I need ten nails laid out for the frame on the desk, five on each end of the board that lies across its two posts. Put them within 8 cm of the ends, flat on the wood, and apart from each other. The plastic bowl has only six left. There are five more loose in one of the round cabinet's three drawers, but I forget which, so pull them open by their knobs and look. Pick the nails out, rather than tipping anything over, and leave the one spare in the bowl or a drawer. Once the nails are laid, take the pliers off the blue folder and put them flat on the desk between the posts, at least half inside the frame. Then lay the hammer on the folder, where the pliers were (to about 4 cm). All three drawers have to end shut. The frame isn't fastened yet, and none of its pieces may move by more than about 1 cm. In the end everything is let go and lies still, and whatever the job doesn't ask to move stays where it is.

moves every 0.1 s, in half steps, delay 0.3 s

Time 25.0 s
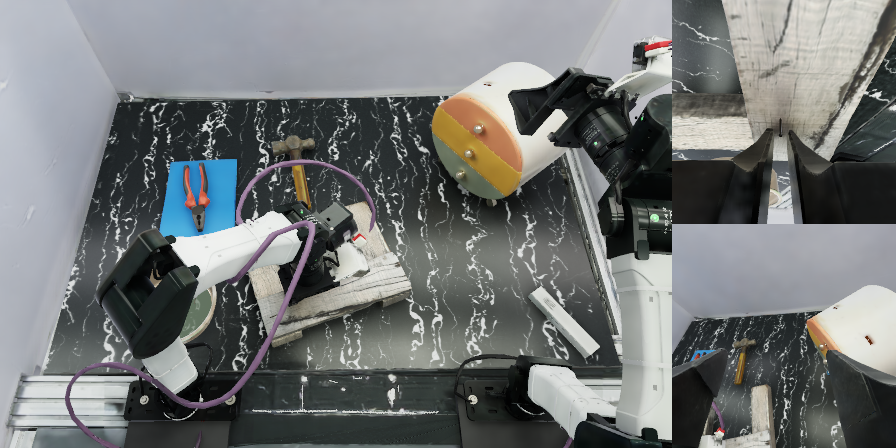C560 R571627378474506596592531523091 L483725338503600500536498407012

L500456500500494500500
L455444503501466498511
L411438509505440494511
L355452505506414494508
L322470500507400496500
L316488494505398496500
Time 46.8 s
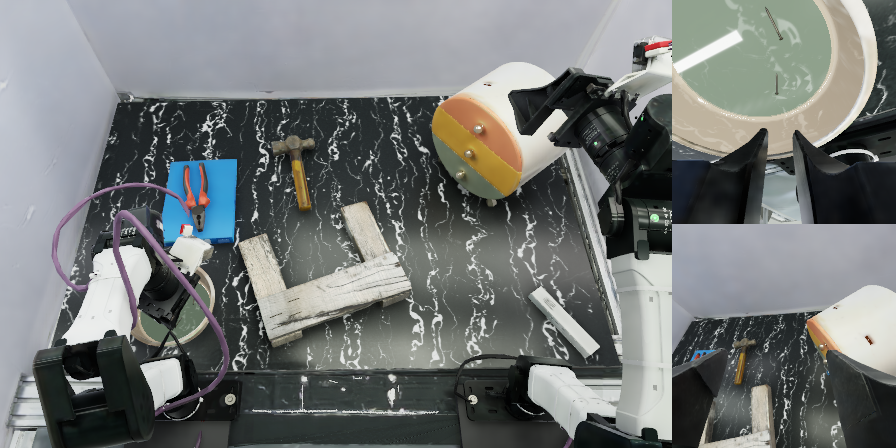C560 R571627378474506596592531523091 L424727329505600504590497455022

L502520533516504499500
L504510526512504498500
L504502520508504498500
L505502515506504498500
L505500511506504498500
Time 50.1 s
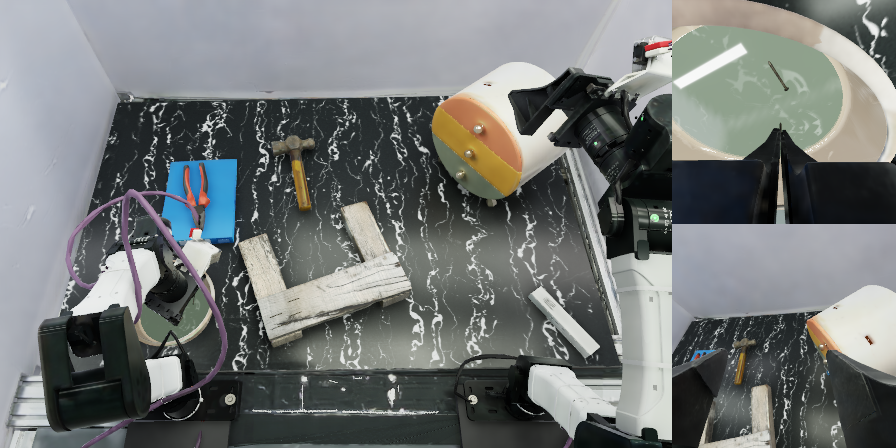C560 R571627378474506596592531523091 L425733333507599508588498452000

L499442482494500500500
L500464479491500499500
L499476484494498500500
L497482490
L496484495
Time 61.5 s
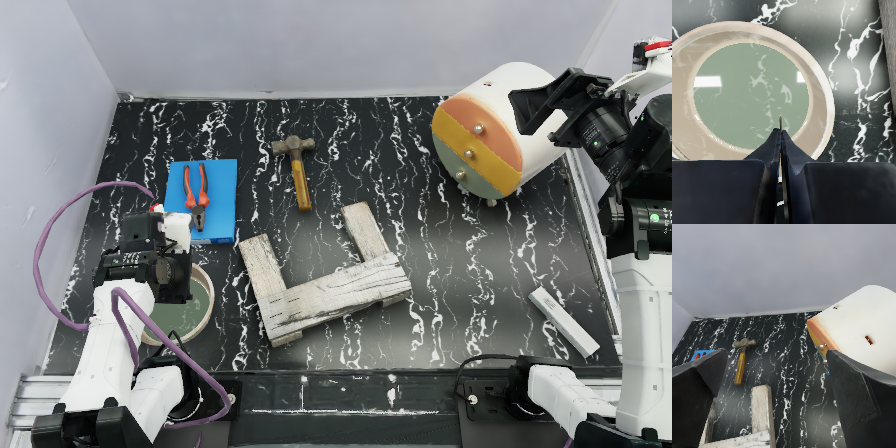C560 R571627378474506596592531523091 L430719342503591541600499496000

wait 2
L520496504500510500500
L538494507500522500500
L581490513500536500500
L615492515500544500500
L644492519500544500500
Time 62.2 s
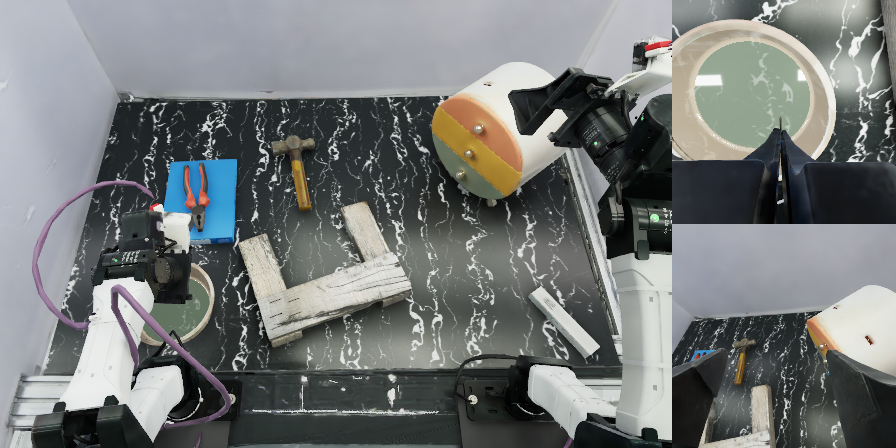C560 R571627378474506596592531523091 L430719342503592540600499494000

L649492523502534501500
L652490533506528500500
L657488540510526499500
L660488543511526496500
L662488543511530495500
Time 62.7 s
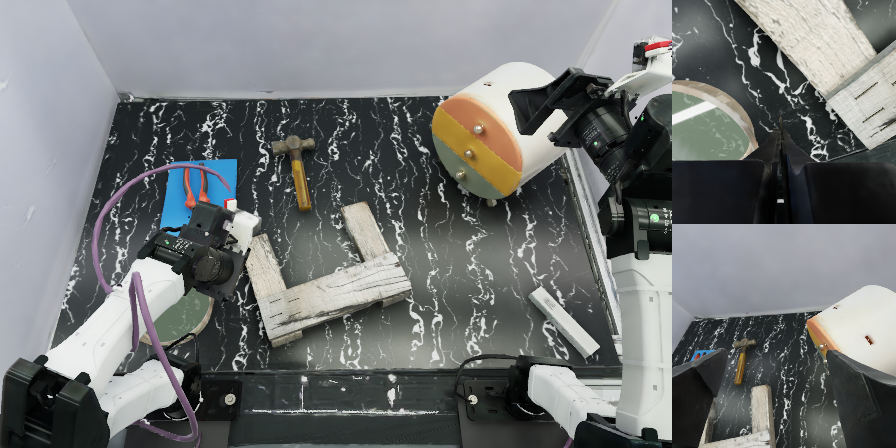C560 R571627378474506596592531523091 L456718342517593532590498457000

L663488540509534495500
L664486538509538495500
L667488535509542495500
L668490530507548496500
L662490524507552496500
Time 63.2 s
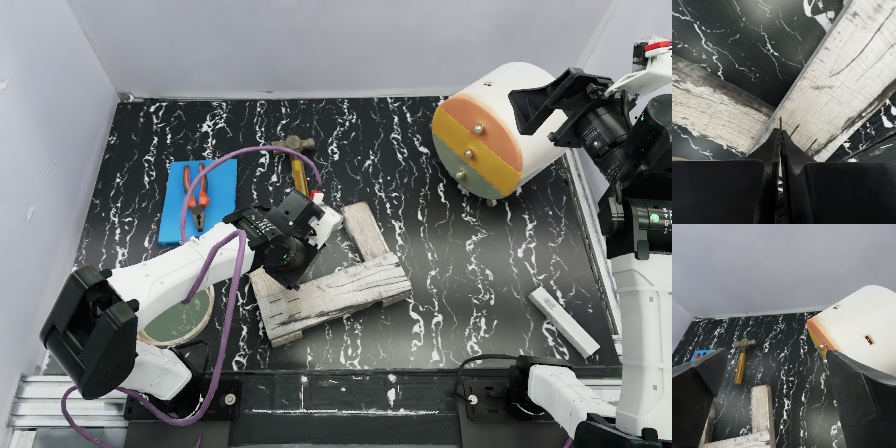C560 R571627378474506596592531523091 L487716348525593527576498435000

L654492518505552496500
L628502507502550499500
L604514499501546502500
L565534493499536504500
L534550488497526505500
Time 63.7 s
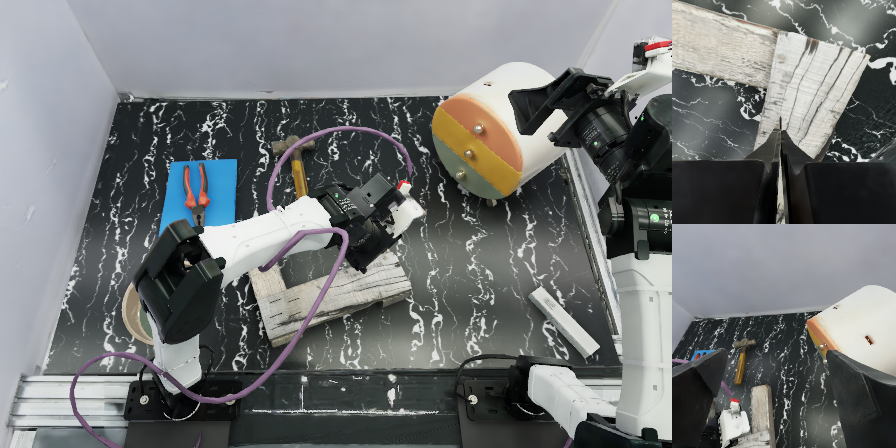C560 R571627378474506596592531523091 L520714355535591522554499416000

L512548484499518504500
L510540486500514500500
L509530489502510499500
L507526488500506500500
L507520488
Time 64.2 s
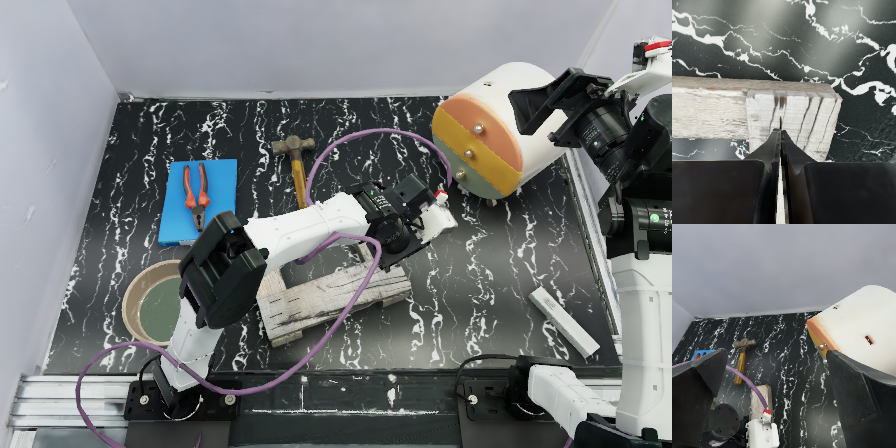C560 R571627378474506596592531523091 L530720356537592515539499408000

L504520486
L504520486
L504520486
L502518487
L501512491
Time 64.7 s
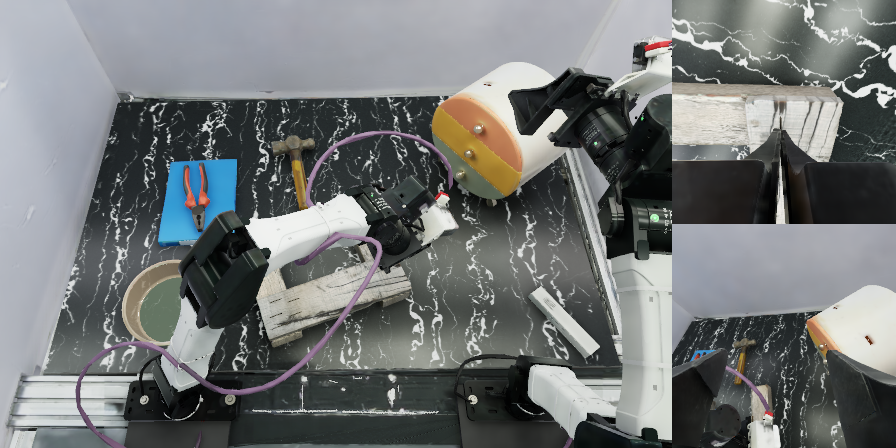C560 R571627378474506596592531523091 L531721356538591515537499407000

L501504496
hold
hold
hold
hold
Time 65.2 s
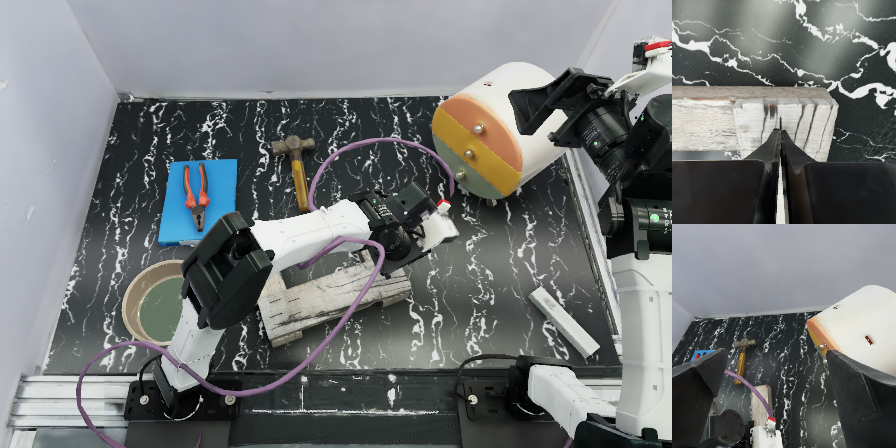C560 R571627378474506596592531523091 L531723354537592513536499407000

L498498501500500500514
L500498500500500500511
L500498500500500500510
hold
hold
hold
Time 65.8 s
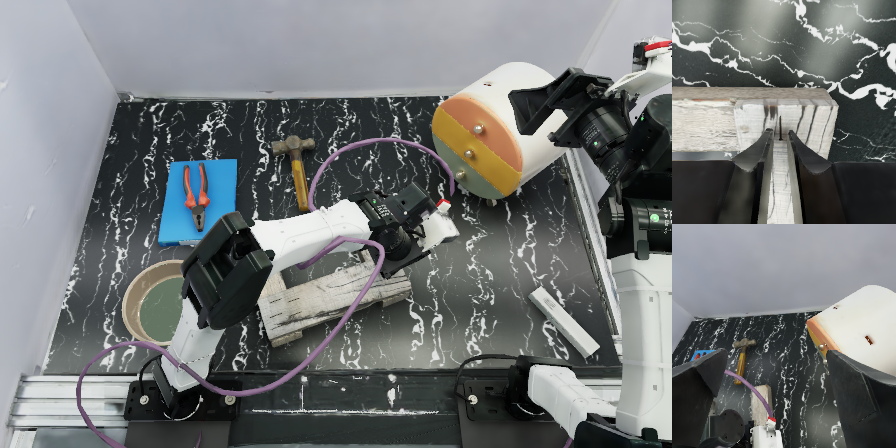C560 R571627378474506596592531523091 L531723354538592514536499407012

L500480500
L500460500500498500500
L489424504500490500500
L480390510500484500500
L435390528498466501500
L388400543499450502500
R494520500492506502500 L342420557497434503540
R488542502485514507500 L321436565497426505540
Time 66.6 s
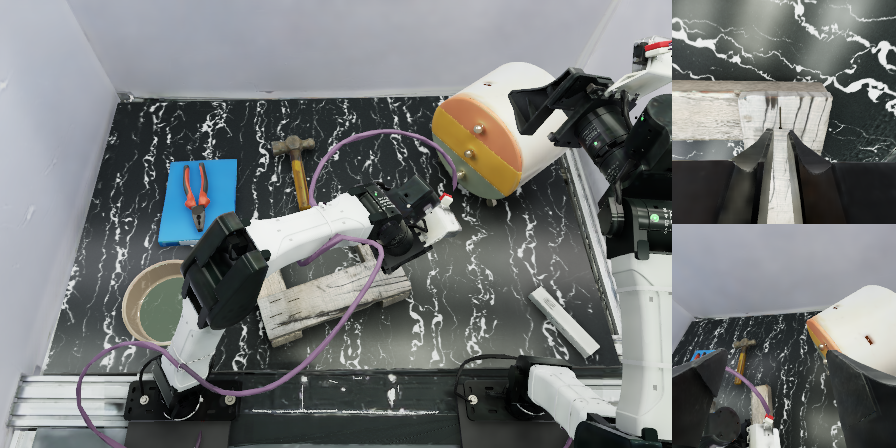C560 R571627378474506596592531523091 L531715354537592513538498408012

R477588520467532510460 L320454561496426507540
R470632538451550511460 L327464557494428508522
R473664561439570506460 L328468555494428508517
R487684579433584500476 L327468551494430508507
R498688582440594483481 L327464549494430506500
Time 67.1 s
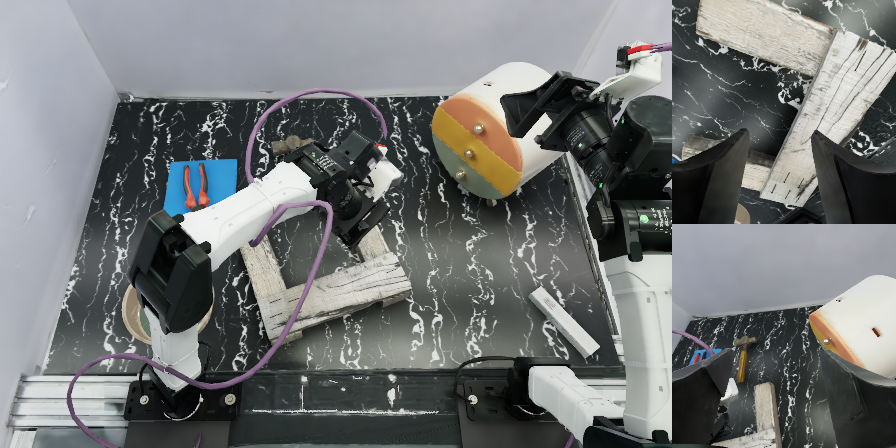C560 R567631379477511597593534518067 L505705366530593523568497427060

R506666575455598470492 L328462546494432506500
R509630564473592458500 L328462546494432506500
R514608559483584453500 L331456548495432506500
R536574550492570454500 L336452552499434504500
R555548542497558457500 L338458552495434506500
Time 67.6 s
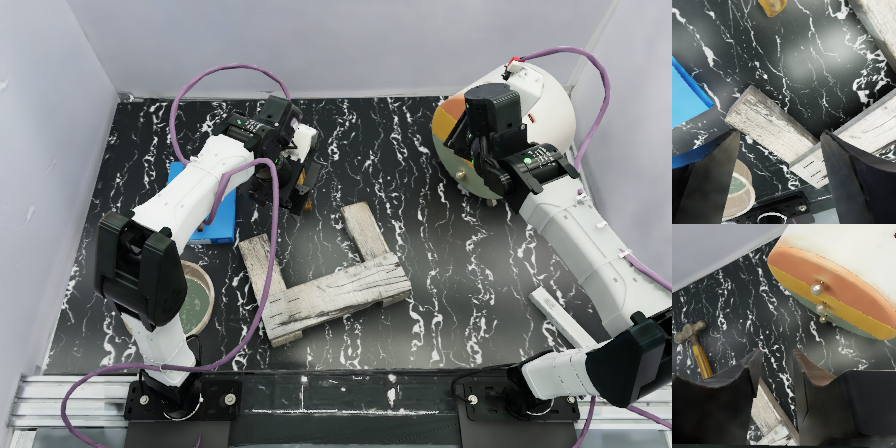C560 R554667395516549586592523469030 L473702379516595527592496462072

R566512524502542466500 L351474546492440507500
R562486517506528473500 L363484538490446507500
R554478504507520481500 L386490524489456505500
R540480500504514486500 L402488515491462505500
R524482497503510489500 L427488508493472504500
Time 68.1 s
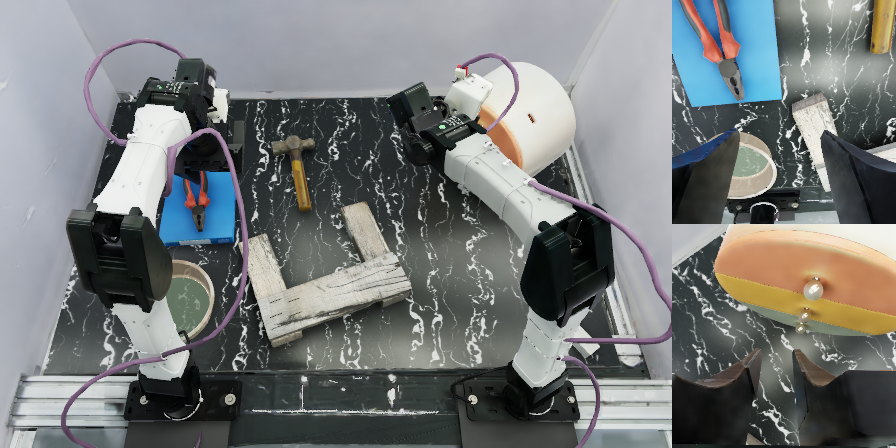C560 R555684407552548571581500441030 L443695392504595531600496500072

R518484497503508489500 L444490502495478504500
R516486497503506489500 L465492496495486504500
R516486497501506489500 L477492494497488505500
R513488496501506491500 L482492495497490505500
R510492497500504494500 L484492495497490505500
